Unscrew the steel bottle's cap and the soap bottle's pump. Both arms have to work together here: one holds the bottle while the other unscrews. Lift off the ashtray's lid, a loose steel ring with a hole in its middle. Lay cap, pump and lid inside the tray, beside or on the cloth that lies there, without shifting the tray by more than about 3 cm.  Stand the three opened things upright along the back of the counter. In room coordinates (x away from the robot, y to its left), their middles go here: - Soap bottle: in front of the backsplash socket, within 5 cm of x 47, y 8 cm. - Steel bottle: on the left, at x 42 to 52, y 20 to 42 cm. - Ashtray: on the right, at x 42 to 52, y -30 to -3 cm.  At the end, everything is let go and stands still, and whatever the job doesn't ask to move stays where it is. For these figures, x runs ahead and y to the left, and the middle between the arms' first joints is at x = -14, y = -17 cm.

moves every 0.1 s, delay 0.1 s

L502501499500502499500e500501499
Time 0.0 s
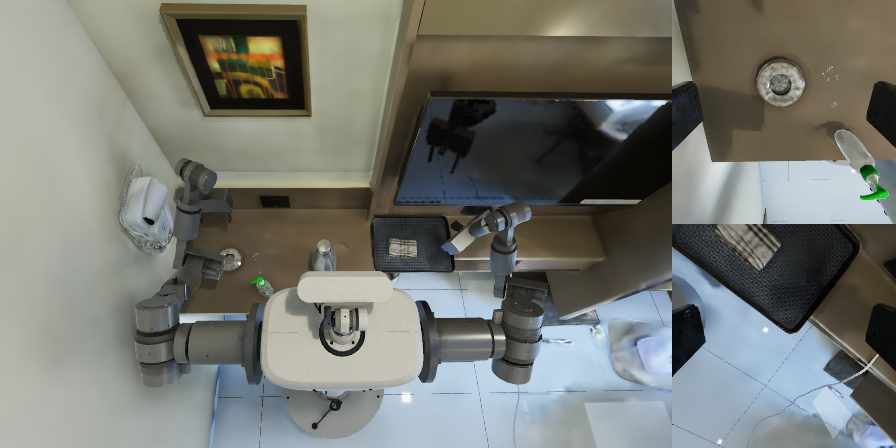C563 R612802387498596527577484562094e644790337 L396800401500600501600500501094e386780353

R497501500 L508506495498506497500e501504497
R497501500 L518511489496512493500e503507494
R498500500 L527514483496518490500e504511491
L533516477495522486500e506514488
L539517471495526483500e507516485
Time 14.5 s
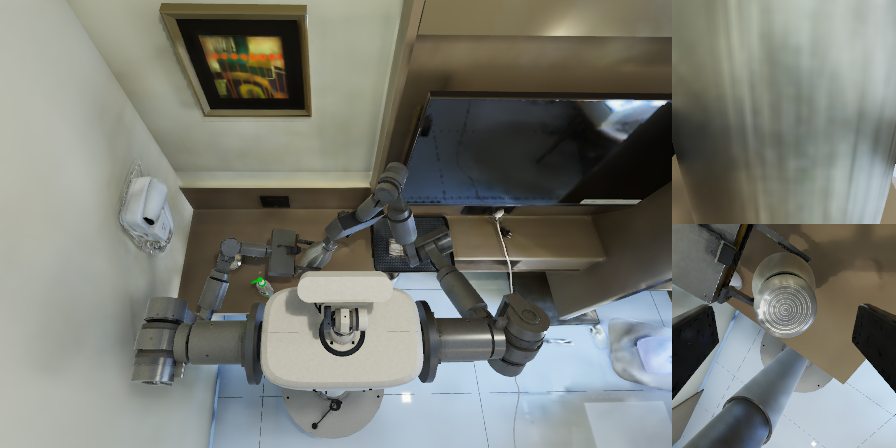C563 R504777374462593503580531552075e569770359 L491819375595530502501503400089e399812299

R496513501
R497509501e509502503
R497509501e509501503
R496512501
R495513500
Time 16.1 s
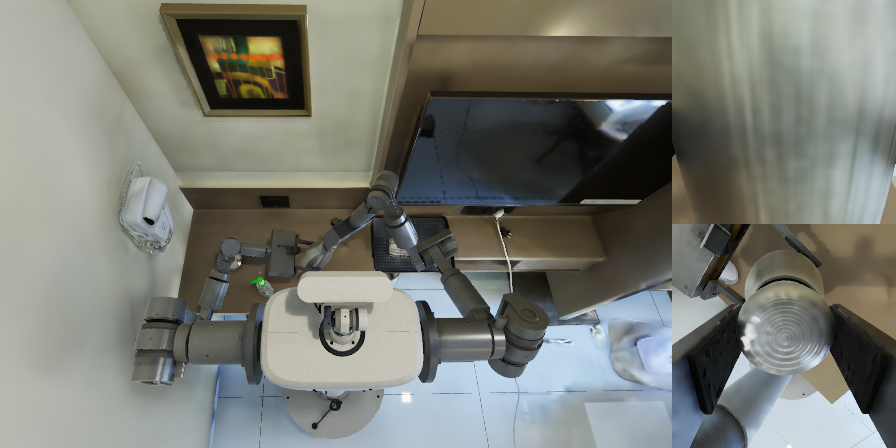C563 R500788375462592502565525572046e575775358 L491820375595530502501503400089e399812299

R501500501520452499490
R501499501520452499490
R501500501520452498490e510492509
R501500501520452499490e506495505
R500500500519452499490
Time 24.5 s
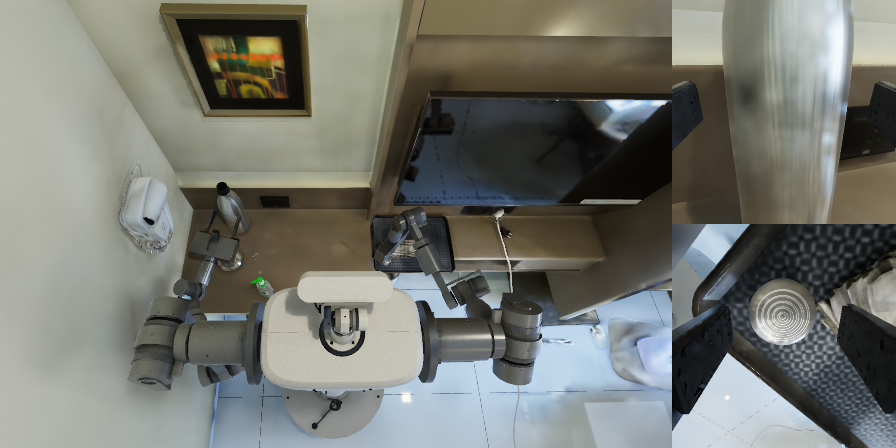C563 R562871397501600501572499569060e604802333 L398825421522491597597500478094e409812273

R499495499500519500500 L498497493
R499488499500518500500 L498492492
R499487500500518500500 L498491491
R499488500499519500500 L499492492
R500487499499519500500 L498492492e490498487
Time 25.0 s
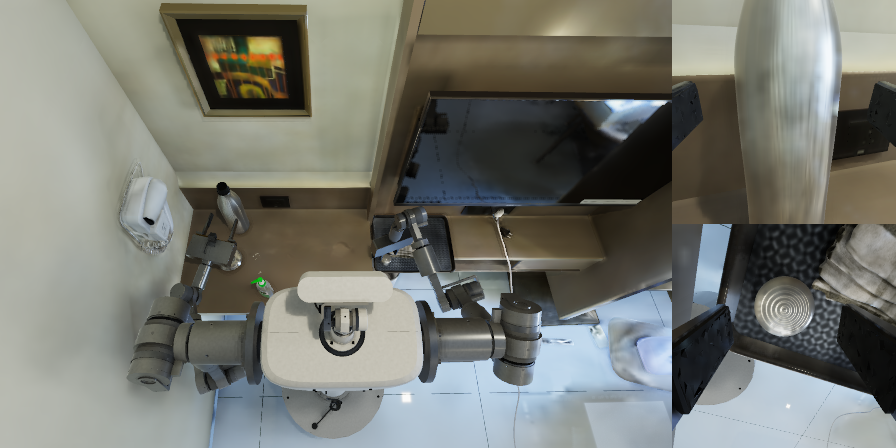C563 R562866397501600501594499533060e599803330 L396821416522491597598500478094e408812268

R499486499500518500500 L498492492e489498487
R499487500500518500500 L498492492
R499487500500519501500 L498491492
R499493500500510500500 L499495495
hold
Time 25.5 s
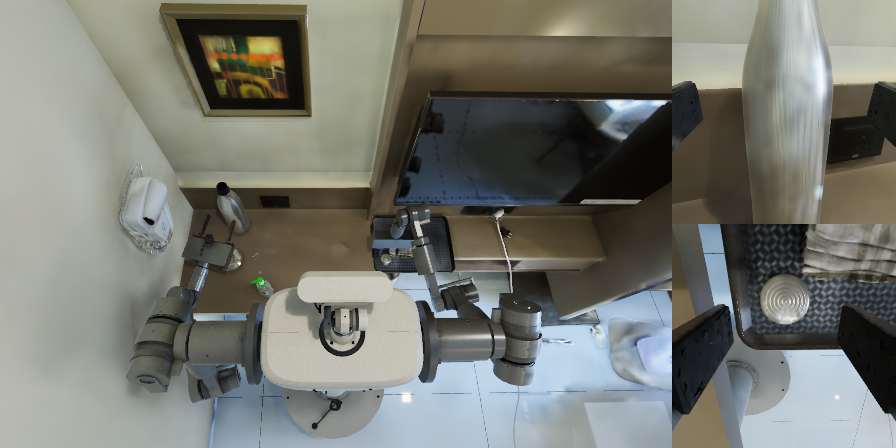C563 R562859397500600501600500499060e595802330 L395816412522491597598500478094e404811262

hold
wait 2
L504515486498501502500e504498489
L513552447491505506500e510491462
L523583402484510508500e516480435
L529592372481512509500e520470423
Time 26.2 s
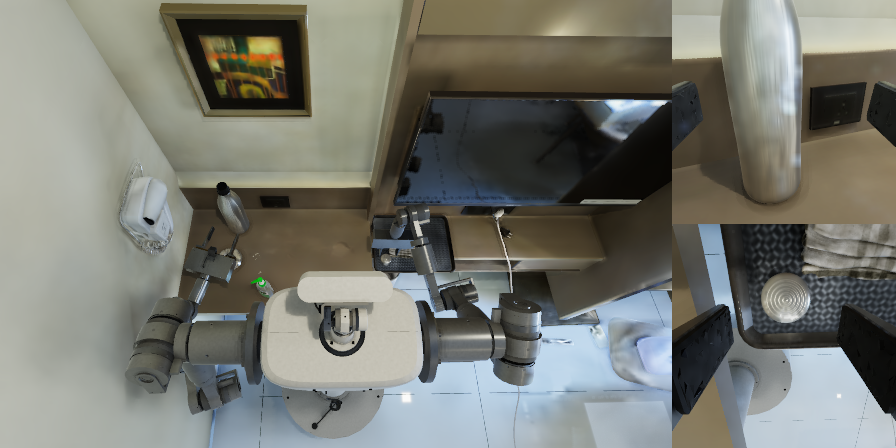C563 R562859396501600501600499499060e594802330 L400830396529501596596504471094e406808252

L527574373483512507500e519466431
L518542412488508504500e512475456
L506515465495503501500e505489482
L501503494
hold
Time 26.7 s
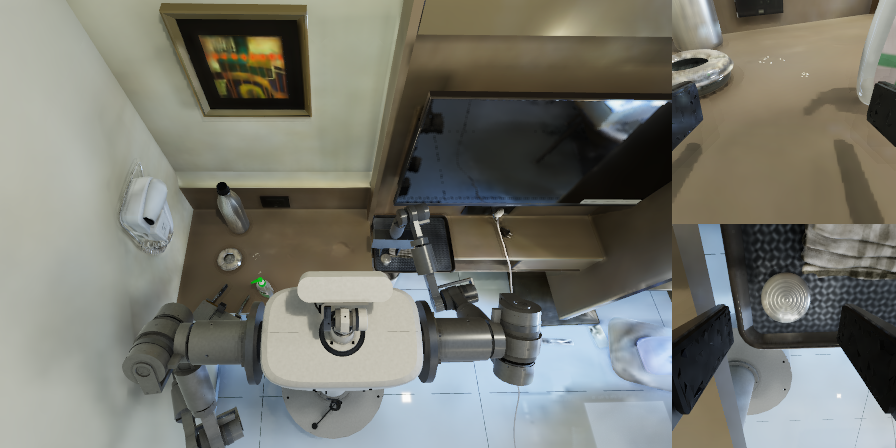C563 R562859396501600501600499499060e594802330 L410857353541524588590504457094e413796226

hold
hold
L518494486501505498500e499494491
L550482460503513495500e495483475
L553479455503514493500e494481472
L524489477501506496500e496490487
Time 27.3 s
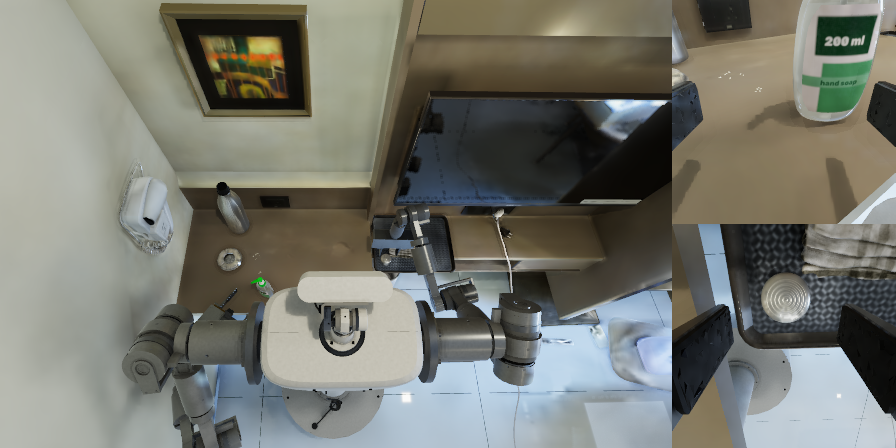C563 R562859396501600501600499499060e594802330 L423852343552519583585501447094e413793222

L504498495
hold
hold
hold
L503501505
L507502509
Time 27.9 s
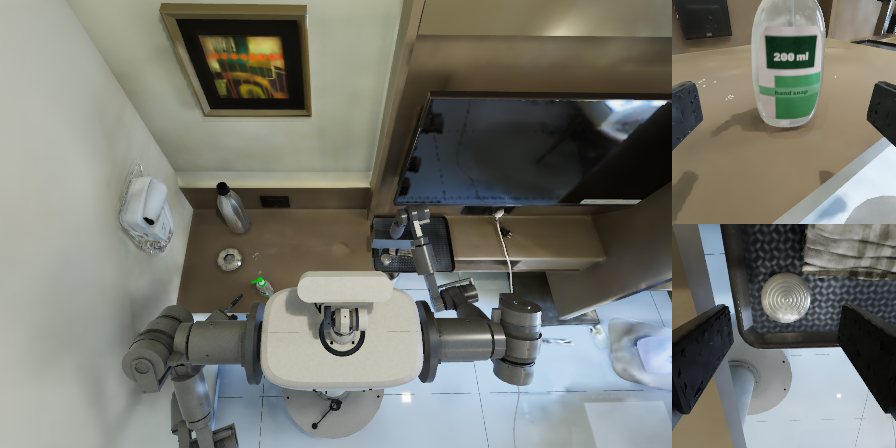C563 R562859396501600501600499499060e594802330 L427851340554518582583500445094e412791219

L509502511
L509502511e495504504
L508502511e492504504
L508503510
L509503510
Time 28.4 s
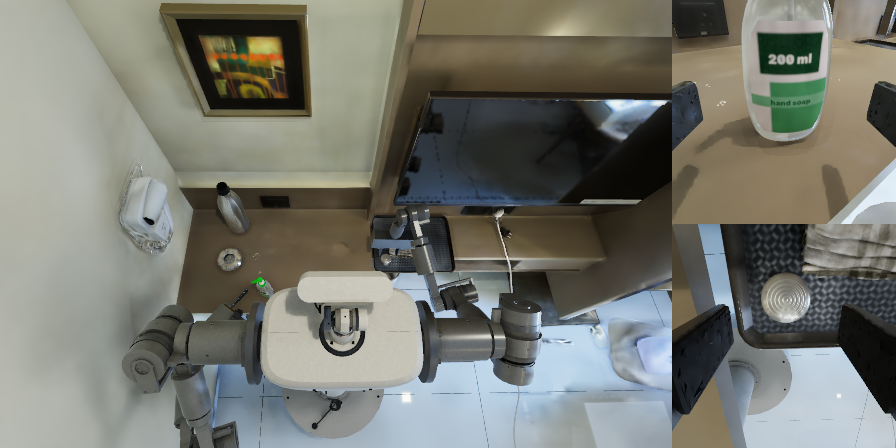C563 R562859396501600501600499499060e594802330 L431852346554518582583500445094e411793221

L507502508
L506501509
L507500511e492504504
L508500511e490504504
L508500511
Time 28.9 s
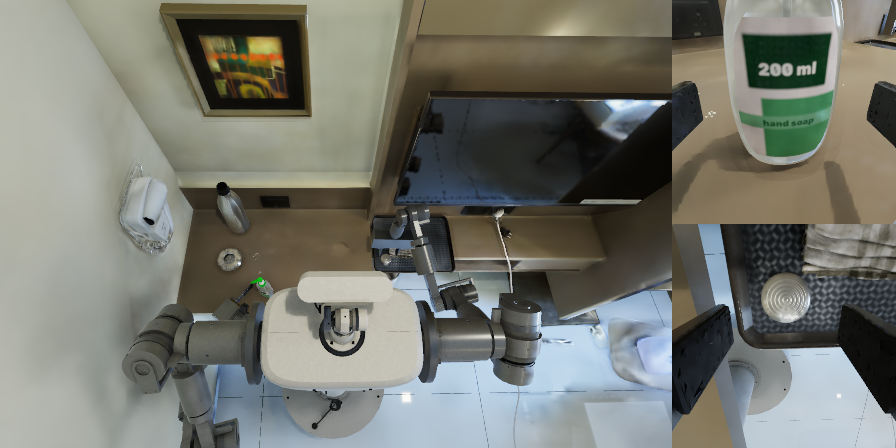C563 R562859396501600500600499499060e594802330 L435853351554518582583500445094e411795224

L505500507
L505500507
L507500510
L507500510e493504505
L506500509e491503505
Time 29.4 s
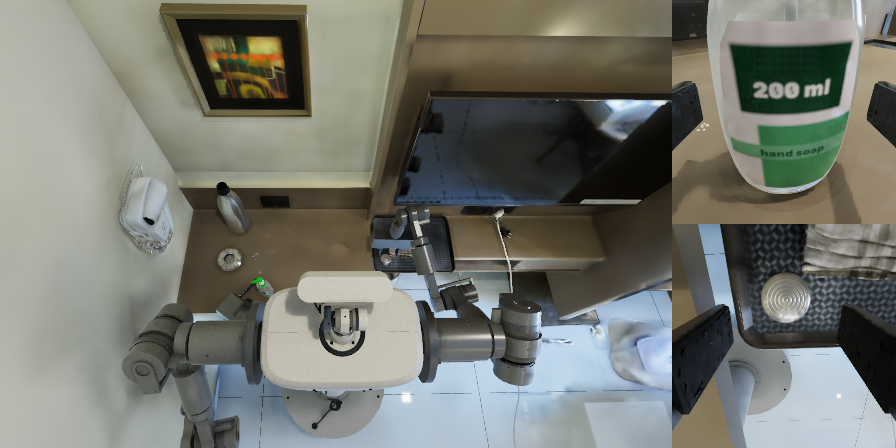C563 R562859396501600500600499499060e594802330 L439853357555518582583500445094e410797226

L505500508
L503499505
L501500501500500500460
L500500500500500500460
L500500500500500500460
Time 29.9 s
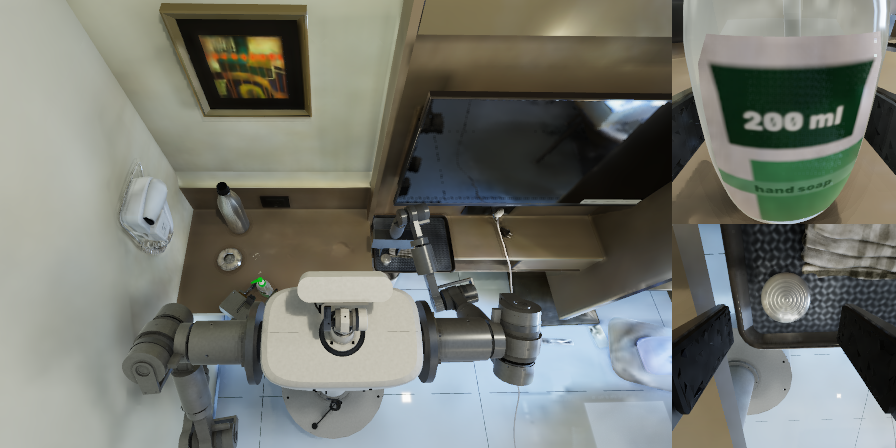C563 R562859396501600500600499499060e594802330 L440853359554518582583500445070e409798228

L500500500500500500466
L500500500500500500466
L500500500500500500466
L500494500
L500488500
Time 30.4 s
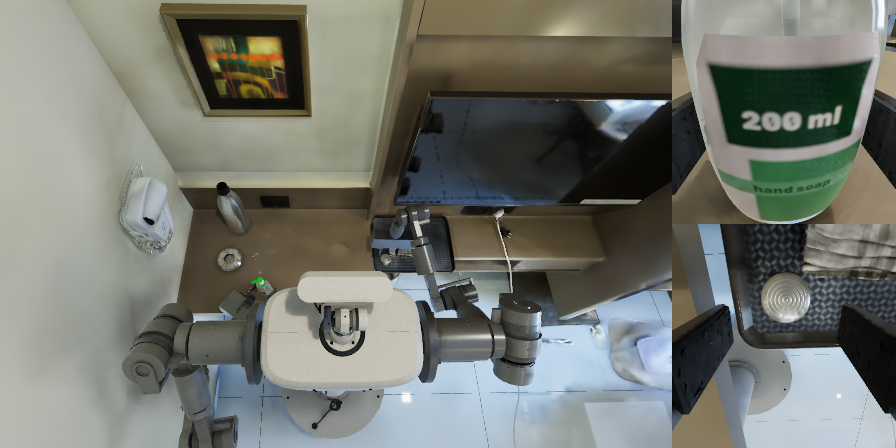C563 R562859396501600500600499499060e594802330 L440852359554518582583501445066e408798227

L500486500
L500487500
L500487499e489496494
L500488499e489496494
L500494499
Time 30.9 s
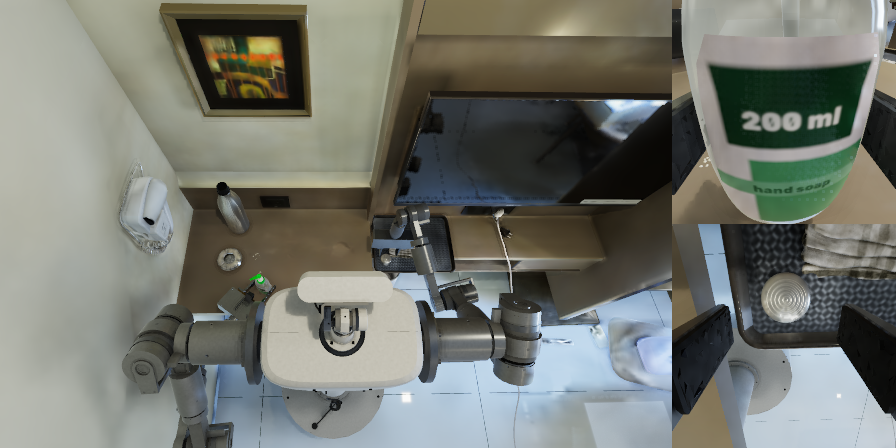C563 R562859396501600500600499499060e594802330 L440845359554517582583501445066e406796225

hold
hold
hold
L506499504501502499490e499504506
L522497513502508499490e499513520
L541495524503514499490e500523538
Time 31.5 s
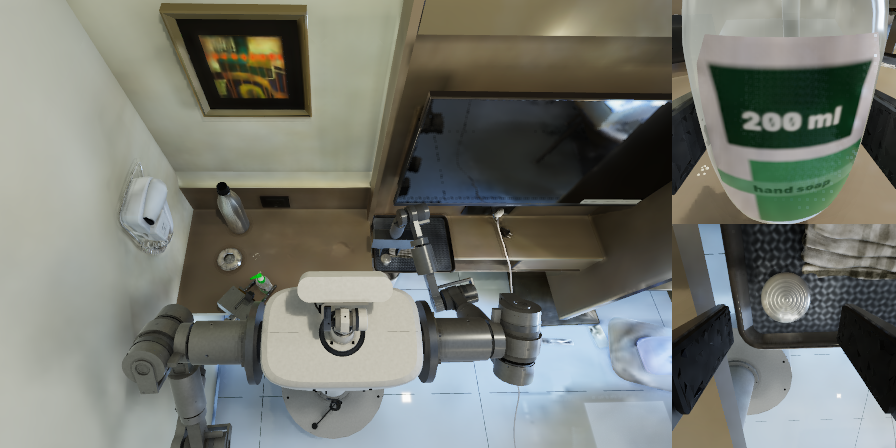C563 R562859396501600500600499499060e594802330 L443843360557516580581501442066e404797228

L557494531504520499490e501529555
L565493534504524501490e502531570
L566492537504527504490e502528583
L561495536504528508490e502522591
L550498535503527513490e502512593
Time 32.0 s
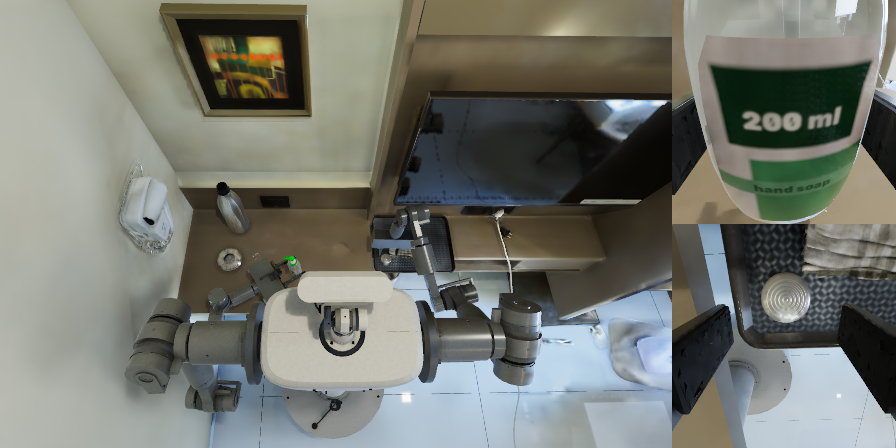C563 R562859396501600500600499499060e594802330 L477841379588517545545507411066e404811265

L536501534501523517490e503503590
L522501534501519518490e503496581
L510500532501514517490e502491569
L502499526501509514490e501490552
L500499516501505509490e501493531
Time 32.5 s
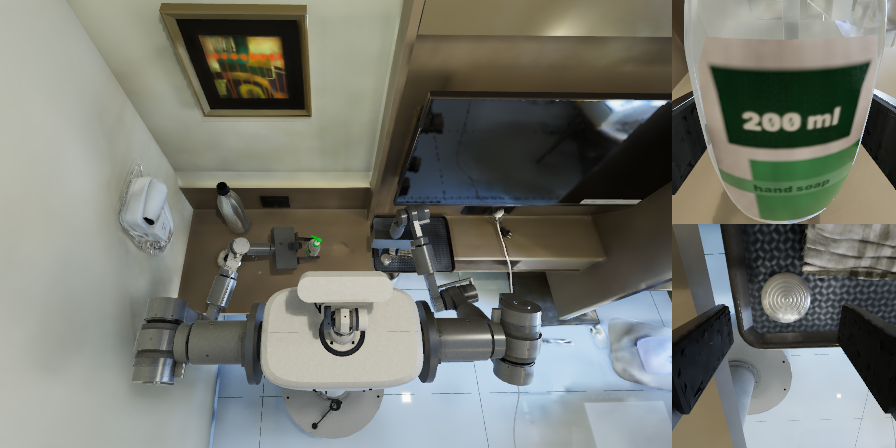C563 R562859396501600500600499499060e594802330 L488842394589542517512515402066e404811302

L499500507500502503490e501497512
hold
hold
hold
hold
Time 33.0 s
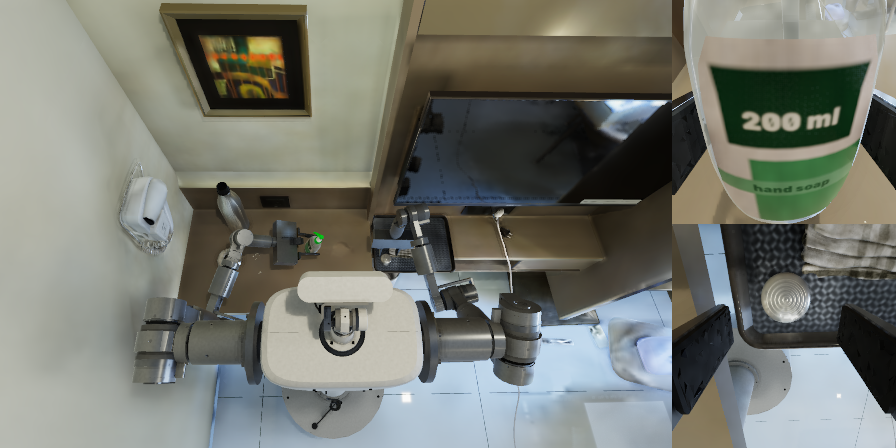C563 R562859396501600500600499499060e593801331 L488842396587547514508515401066e404810309

R481487504501494503500e495497505
R435454510505479510500e480486521
R392418509509463515500e464473535
R379401495512455514500e456464540
R397408482512457510500e459463534
R438441481508471505500e473474521
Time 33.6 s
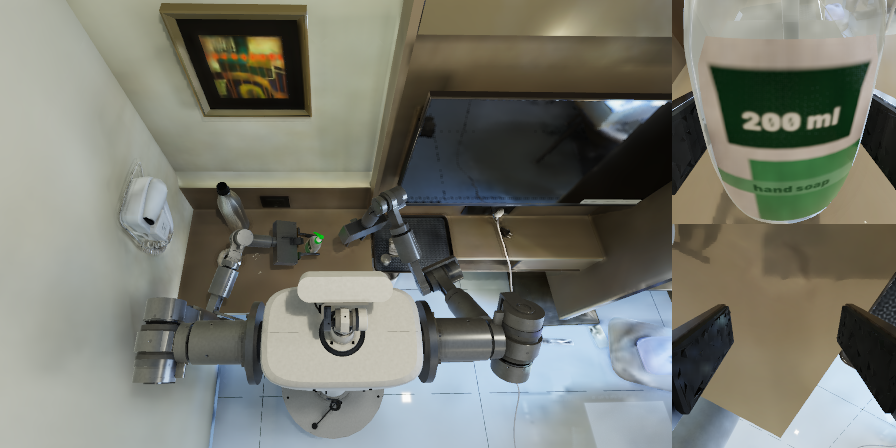C563 R517825395479597507583514554060e580792343 L488842396587547514508515401066e404810309

R477477492504489502500e489490508
R496496498
hold
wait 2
R488494503503494502500e500495506
R467484505508483504500e501486517
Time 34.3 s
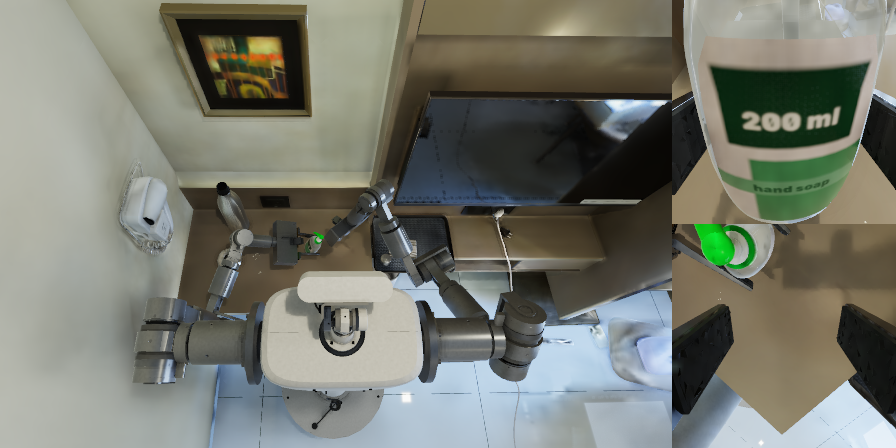C563 R505814391473596508570514571060e574785348 L488842396587547514508515401066e404810309

R465482505509482504500e501483519
R484491503504492502500e500492509
R497498501
hold
hold
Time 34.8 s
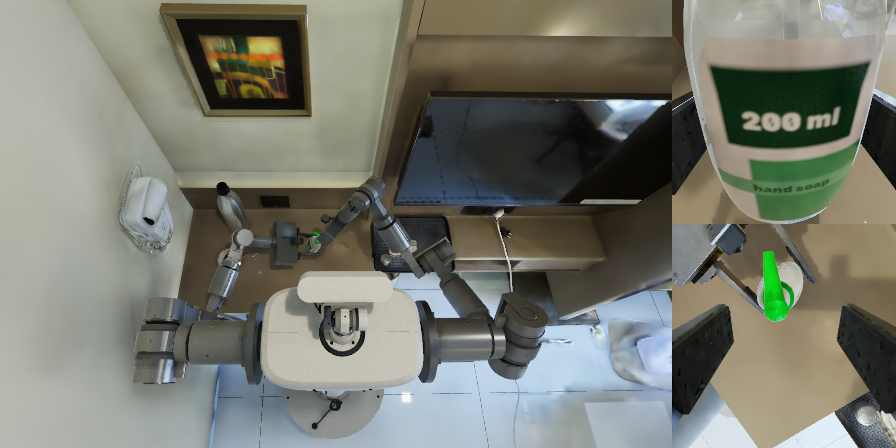C563 R495809393468594511555509583060e574781353 L488842396587547514508515401066e404810309

hold
R498506499
R496511499
R495513499
R494513499
R494513499
R496509499
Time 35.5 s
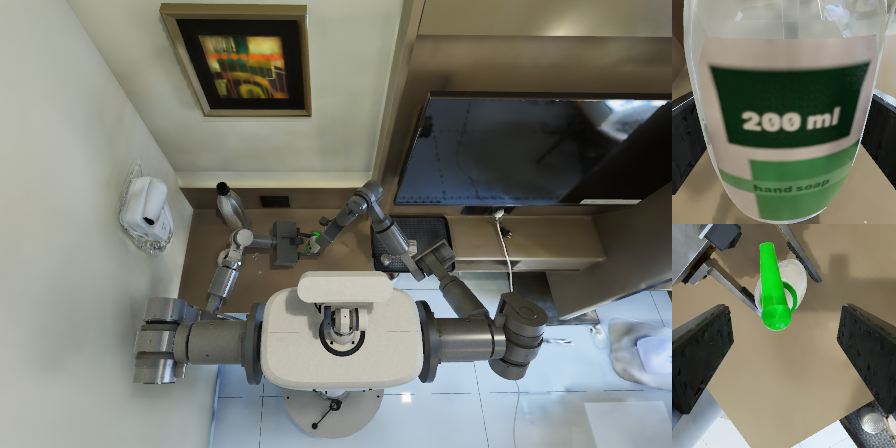C563 R493815393468594511556510582060e574783351 L488842396587547514508515401066e404810309

R497509500
R496512501
R495513501e504501501
R495513501e504500502
R497513503
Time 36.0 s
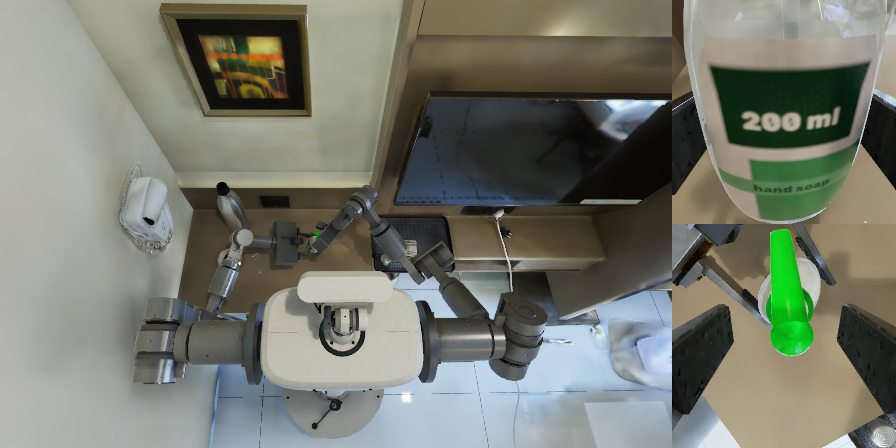C563 R490821392468594510555510583060e574784349 L488842396587547514508515401066e404810309

R496513502
R496511501
R498505500500500500460
R499501500500500500460
R500500500500500500478
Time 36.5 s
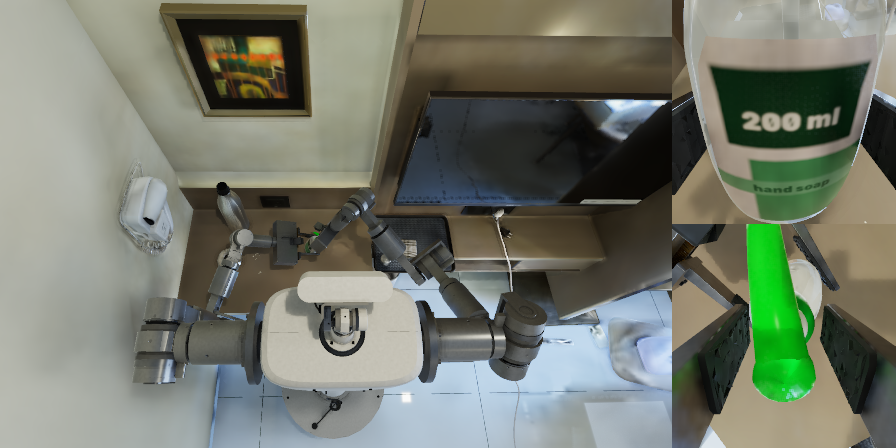C563 R489826393468594511556510583034e574785349 L488842396587547514508515401066e404810309

R500500500500500500490
R500500500500500500491
R500500500500500500491
R500500500508478497490
R500500500516456494490
R500500500517451494490
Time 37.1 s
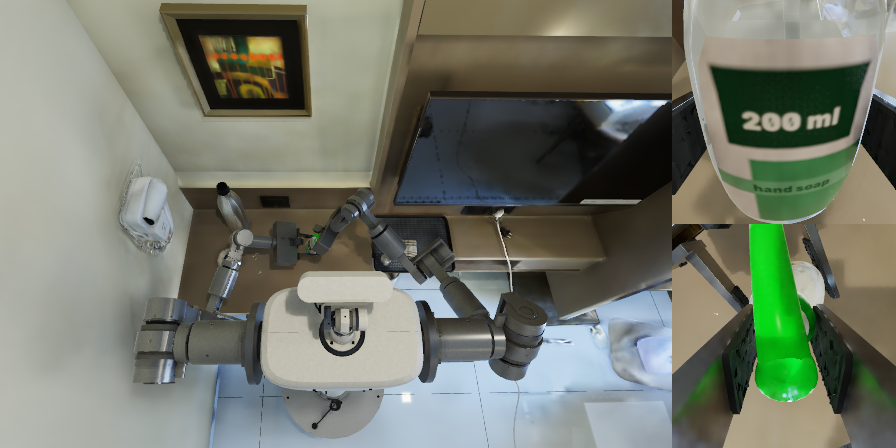C563 R489827393468594511534500594028e576784351 L488843396587547514507515401066e404810308

R501500501517451494490
R501499501517451494490
R501499501517451494490
R500499501517451494490
R501500501516451494490e503494505
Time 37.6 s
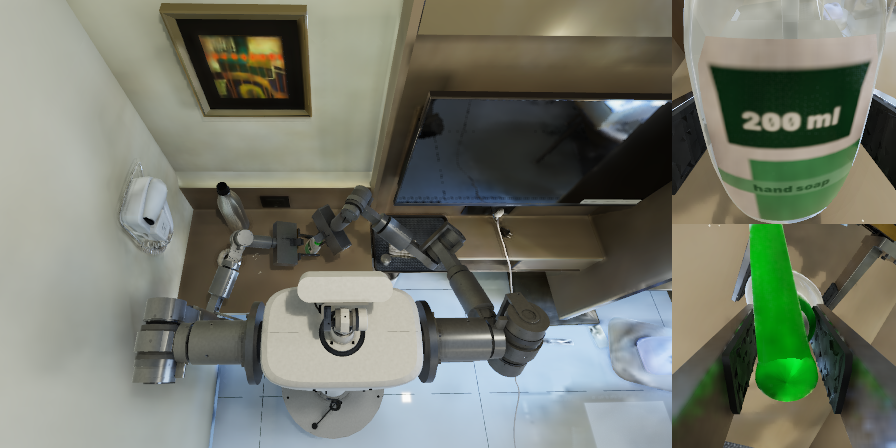C563 R489826394468594512441470575028e584777361 L488844396587547513507514401066e404810308

R501500501516451494490e500498502
R500500499517451494490
R500500500517452494490
R500500500517451494490e503494505
R503495499509473496490e498504497
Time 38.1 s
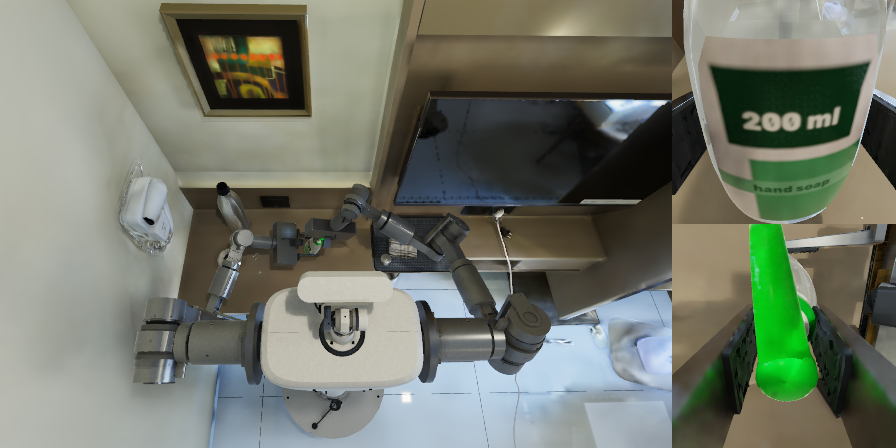C563 R488825394467594512407469481028e587772365 L488844396587548513507514401066e404810308

R505490497501497499490
R505488498
R504487498e495507493
R505487498e493510490
R505489498
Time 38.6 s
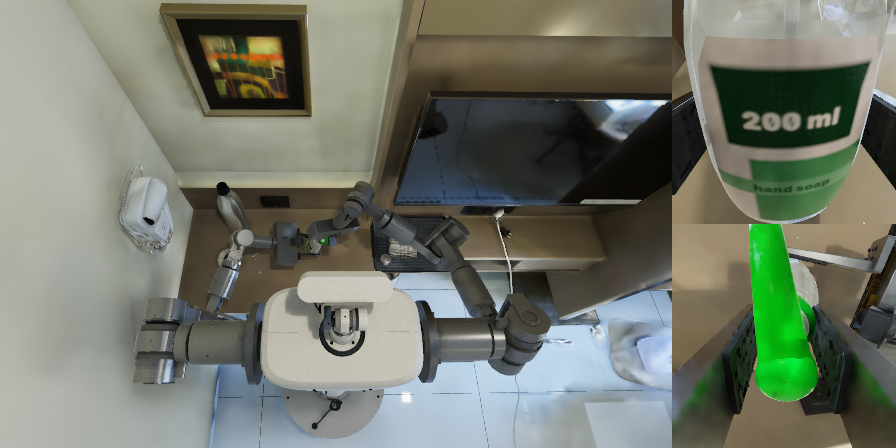C563 R491820393468594512409473468028e586773364 L488843396587547514508514401066e405810308

R504487498
R504487499
R503492500e493506493
R503492499e491508491
R504490497
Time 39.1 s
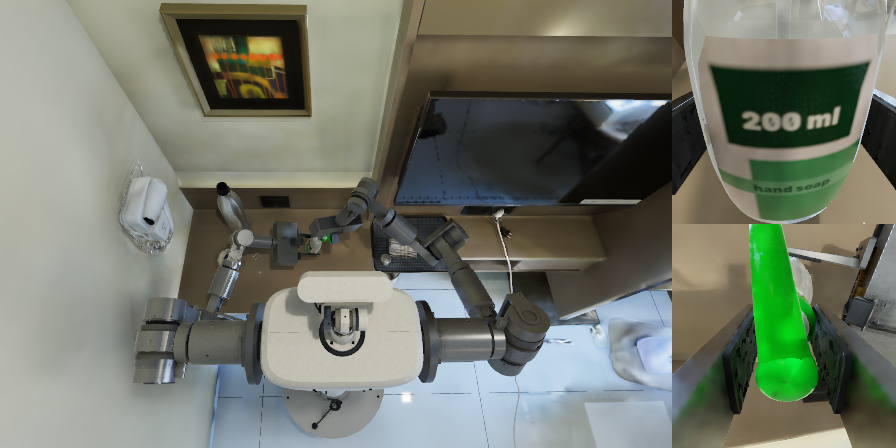C563 R493814393468594512409473468028e584774363 L488843396587547514508514401066e405810308

R504487498
R504487499
R504487499e493502496
R504486499e491503495
R504487498
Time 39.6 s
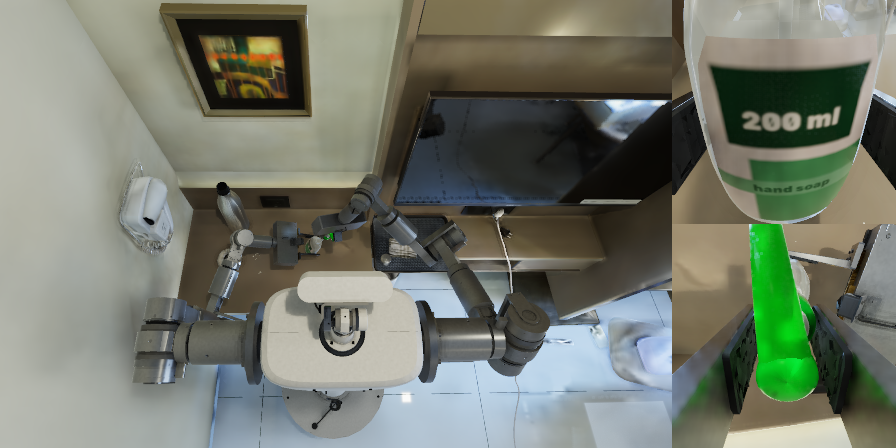C563 R496807392468594512409473468028e582774362 L488843396587547514508514401066e405810308

R504487498
R503492499
R502492499e494502496
R504489499e492501496
R504487498
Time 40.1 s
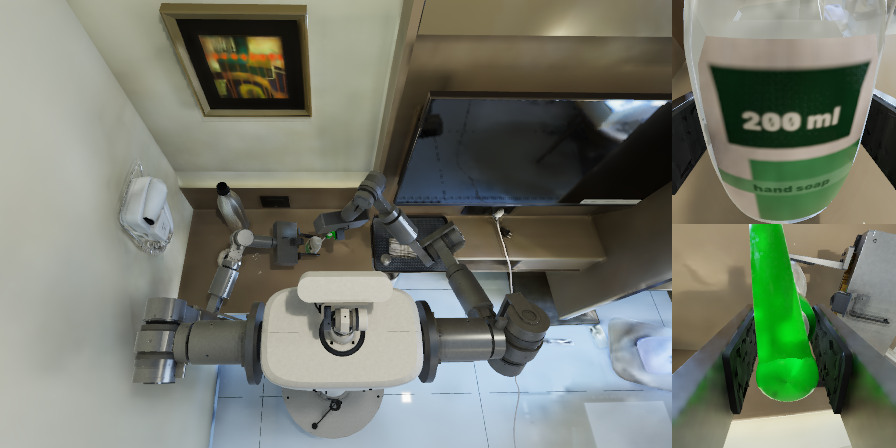C563 R498802391468594512409473468028e581774362 L488843396587547514508514401066e405810308

R504488498
R504487499
R504486499
R504487499e493498499
R504487498e492499498
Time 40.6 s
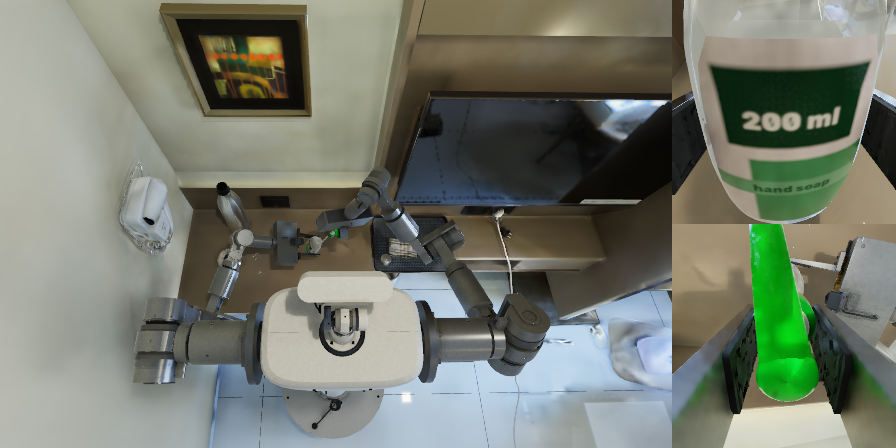C563 R500795390468594511409473468028e579772362 L488843396587547514508514401066e405810308

R502492498
R501498500
hold
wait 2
L501497507501497498490e503501498
L500491524502489493490e510502492
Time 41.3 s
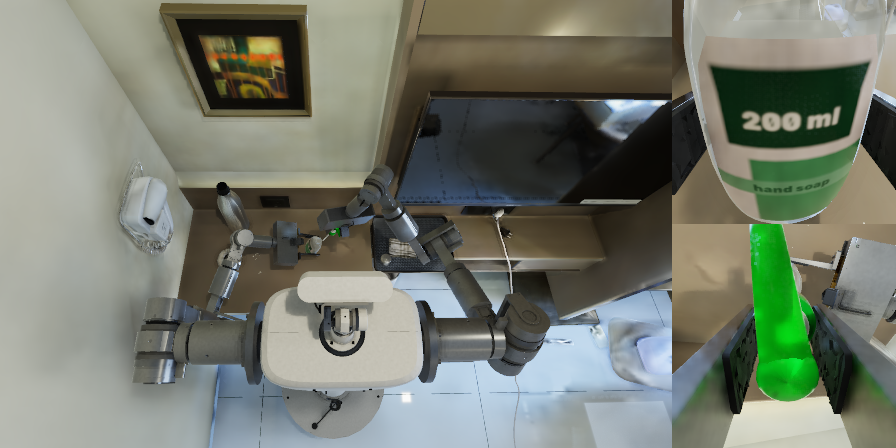C563 R501792390468594511409473468028e578771362 L488843397587546515509514401066e406810308

L495484544503480487490e518503486
L481484559504472483490e525503482
L462490565503465483490e529502478
L443500561501461485490e532501476
L430513548499461488490e531499477
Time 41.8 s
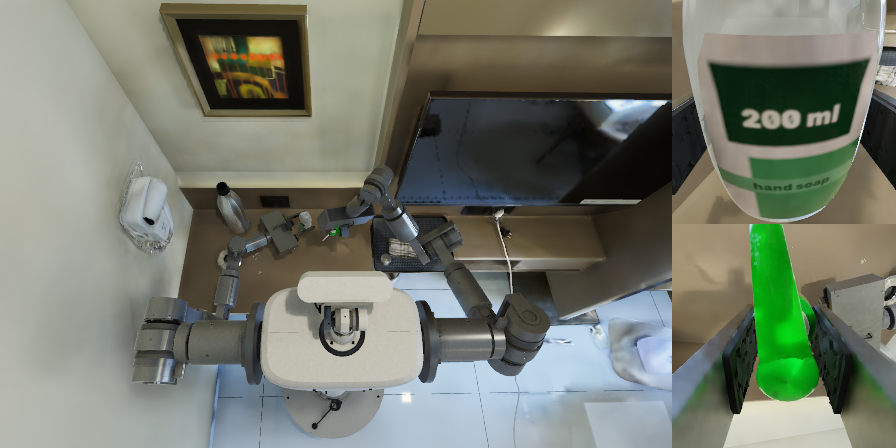C563 R501792390468594511409473468028e578771362 L475836425577522560558513420066e416811300

L428523531497465490490e528498479
L438526516496472493490e522497484
L462518505497483496490e514498490
L486507500499494499490e505499496
hold
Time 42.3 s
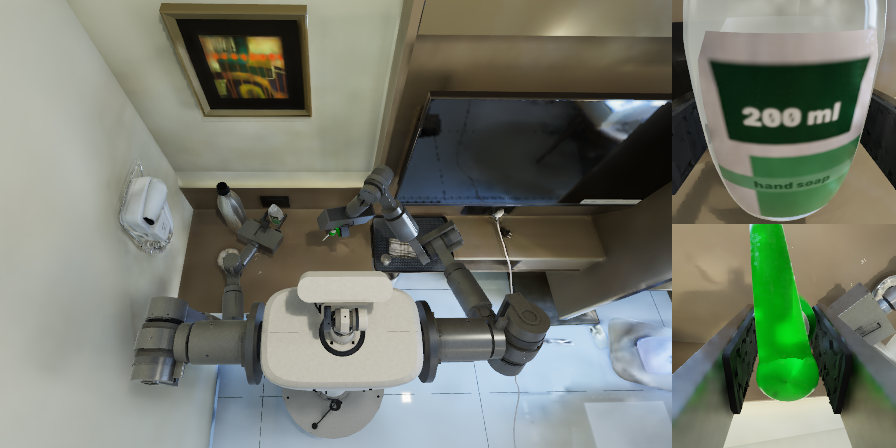C563 R501792390468594511409473468028e578772362 L445846436541517589591500458066e428810291

hold
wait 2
R498502499498500502490e501502499
R495508495493501506490e506510494
R491515490486504512490e511521486
R488519487480508519490e517531478
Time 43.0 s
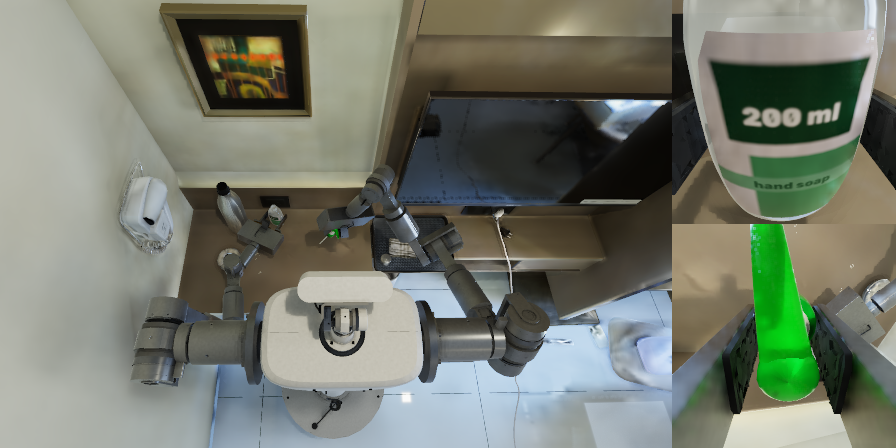C563 R499794387462592505411465471028e579775359 L445847436541517589591500458066e428810291

R488520488475511524490e522538470
R492519493470516528490e525541462
R500517502467522530490e529543454
R514518515465527531490e532543446
R533522529464533532490e534540438
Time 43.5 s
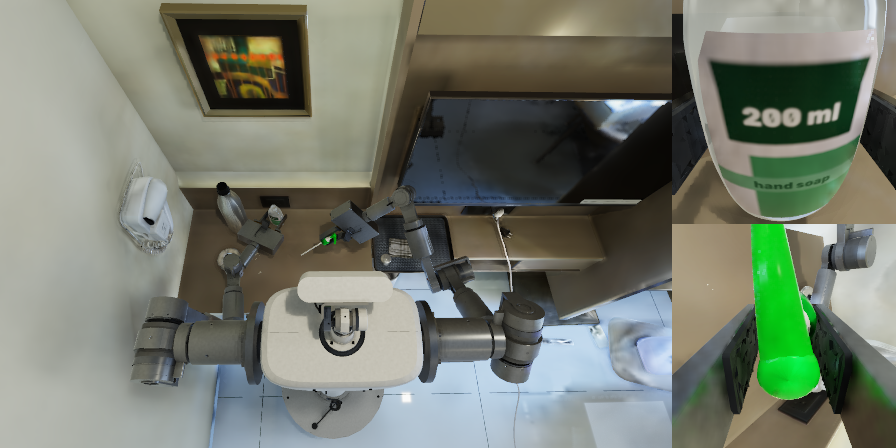C563 R495803385420557482441424527028e592795340 L445847436541517589591500458066e428810291

R558532541464539530490e536536431
R584546547464542526490e536529428
R608561544465544523490e536521428
R628576532468545519490e536514427
R640582516470544515490e533507431
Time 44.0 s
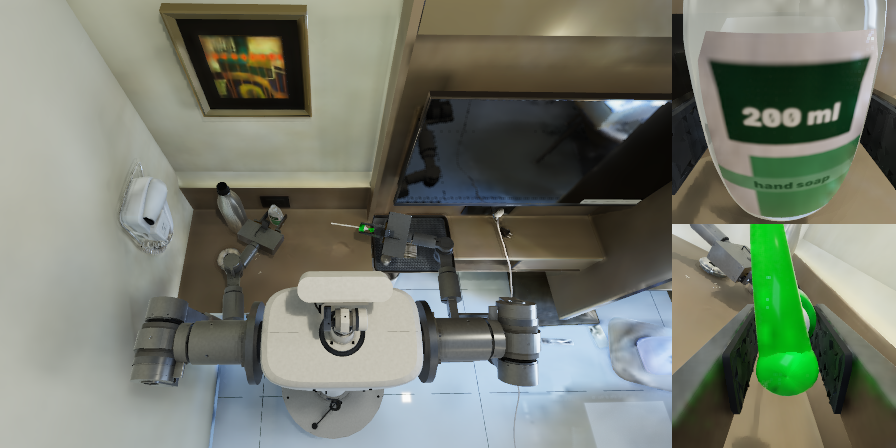C563 R537826409406511534526455586028e611810306 L445847436541517589591500458066e428810291

R643581498473541511490e529501438
R634574483478536507490e526496446
R614562474482529505490e521494457
R586544474487521503490e515494469
R550525482493512501490e509496482
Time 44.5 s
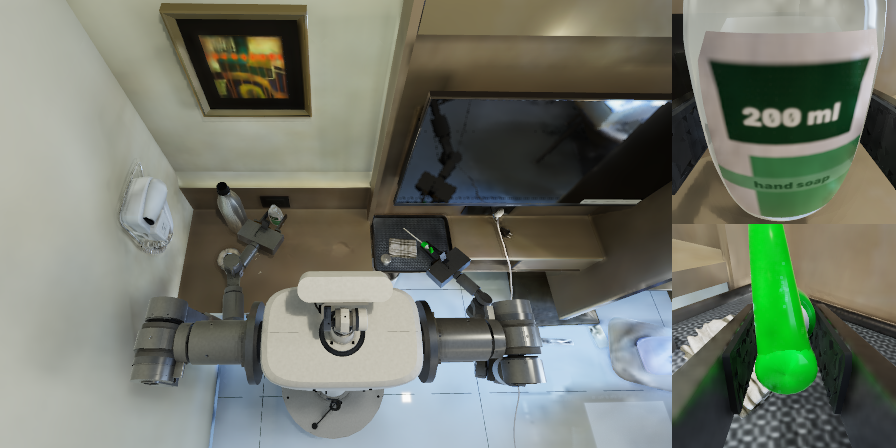C563 R605864406444523579581497558028e626811278 L445847436541517589591500458066e428810291

R517508493498505501490e503499493
R503501499
hold
hold
hold
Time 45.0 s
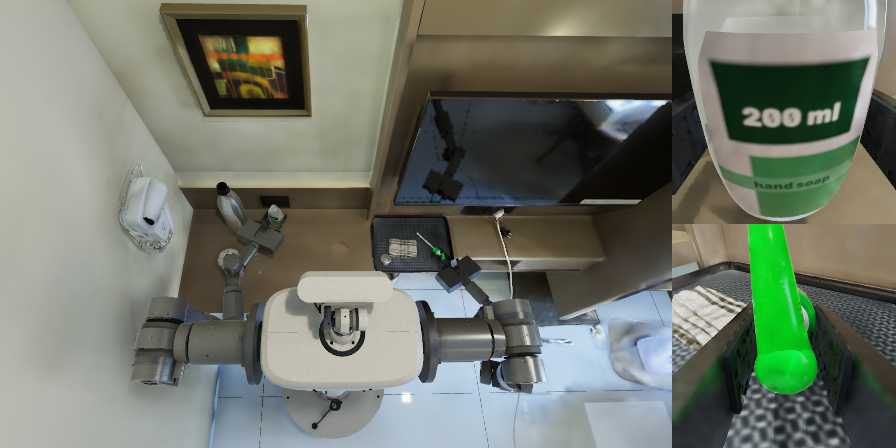C563 R615867403450526583586500552028e628810274 L445847436541517589591500458066e427810291

R500506500 L500505500
R500512500 L500510500
R500513500 L500511500e478505499
R500514500 L500511500e474505499
R500509501 L499508500
R500505501 L499506500
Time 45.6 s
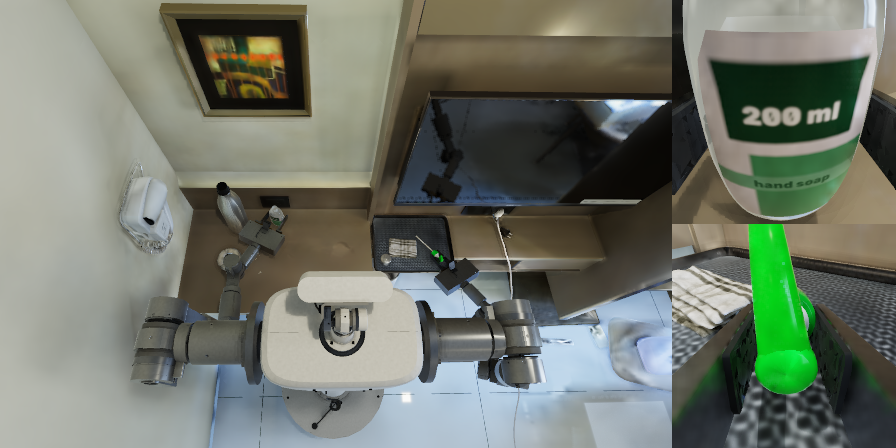C563 R615874403450526583586499552028e627810277 L445850437541517590591500458066e421812291

R500506500 L500505501
R500503500500500500533 L500503500500500500528e487502500
R500500501500500500533 L500500500500500500528e487502498
R500500500500500500517 L500500500500500500518
hold
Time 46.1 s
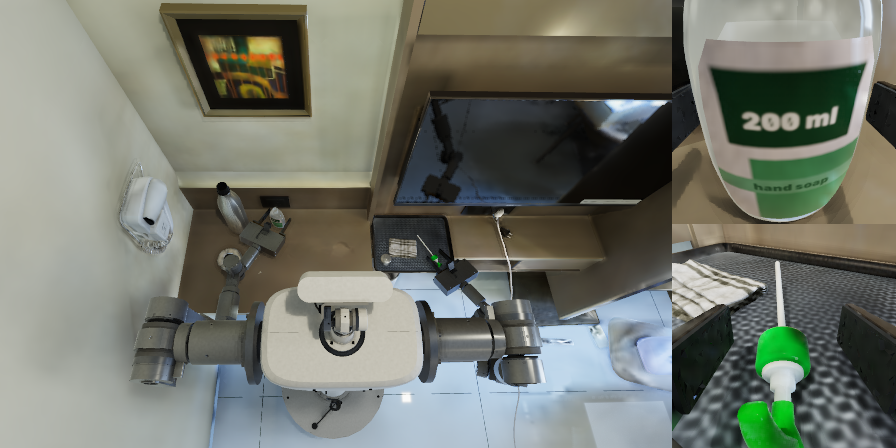C563 R615876403450526583586499552060e627810278 L445853437541517589591501458093e418812291

hold
hold
R501495498 L497500495
R502489496 L495500489
R502487496 L494501487
R502488495 L494501487e483503486
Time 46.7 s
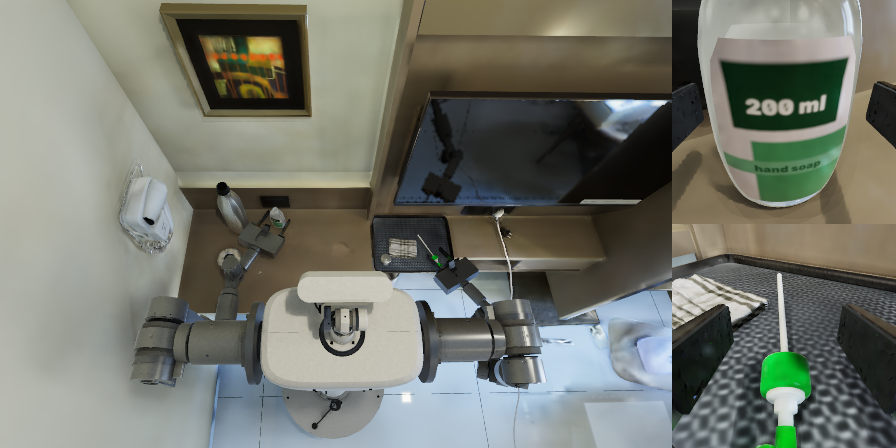C563 R614871403450525583586500552060e627810276 L445852434541517589591500458093e417812288

R503488495 L494501487e480502486
R503489496 L493501488
R501489499493500496500 L495498489493500503500
R499488501486500492500 L495495489487500506500
R500492500491499493500 L495494493491501508500
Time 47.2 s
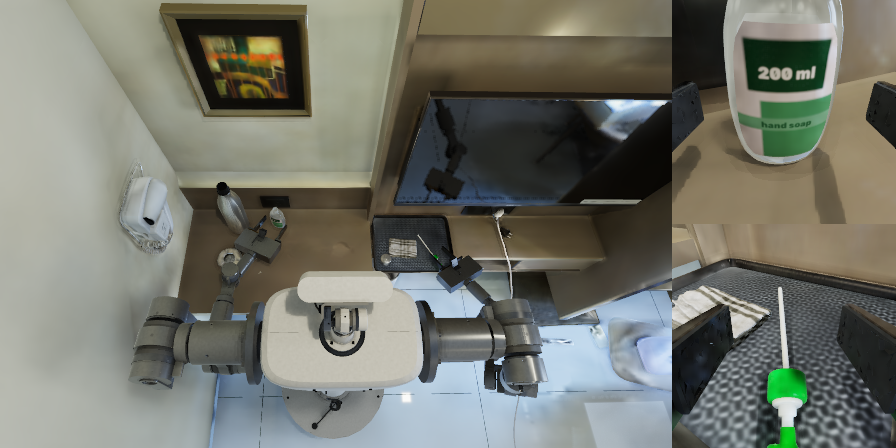C563 R615865402451533581586502551060e632808269 L442852428542523588591498458093e412813282

R500493500492499493500 L493496493489499508500e532496498
R500490501487500492500 L495495491487500507500e530496502
R500493500491499493500 L497496493492501506500
R502492502491499492500 L497496494491500505500
R499489501486499491500 L495494491487500506500e508498509
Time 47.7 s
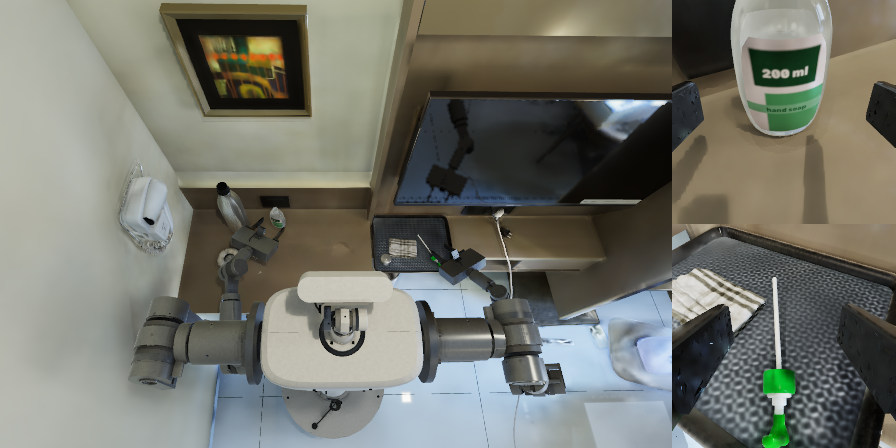C563 R615861402457555572586501551060e648802268 L439850423538545581590500457093e426811282

R502492502492498492500 L497494495492500504500e492502504
R503491504492499493500 L496496494492500506500
R499490501486500492500 L495494491487500507500
R501490504492499493500 L498493495492500504500e488502511
R502490504492500493500 L497494495492500504500e478504512
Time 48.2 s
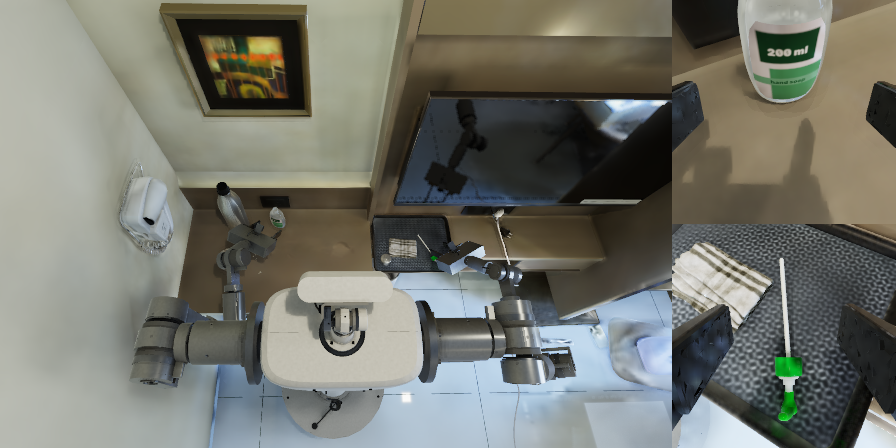C563 R614856403465574558586500551060e656799280 L438847419533563570591500458093e430810289

R500489501486500492500 L493495490487500507500
R500490504492500494500 L496494495492500505500
R500490504492500494500 L497495495492500505500e480501519
R499489500486500492500 L496494490487500506500e474500529
R499489504491499495500 L495494494492501505500
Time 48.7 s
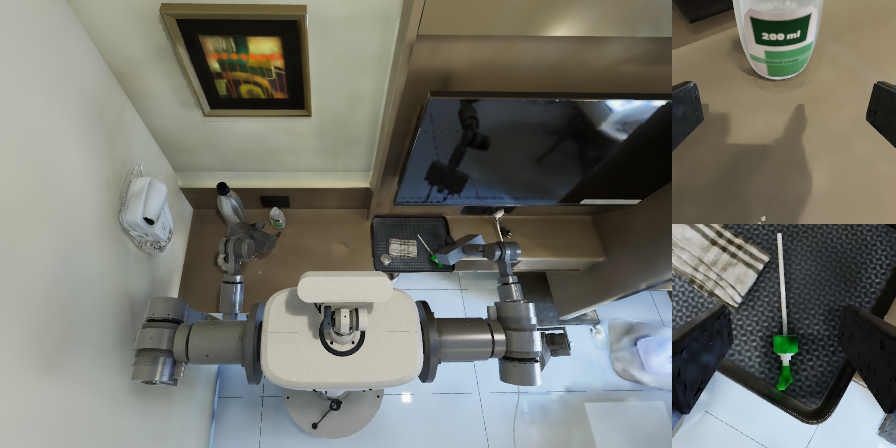C563 R615852402477589540586500551060e656799295 L435845414526579555591499458093e423811297

R499495503 L498497500
Le493500502
Le493501502
hold
hold
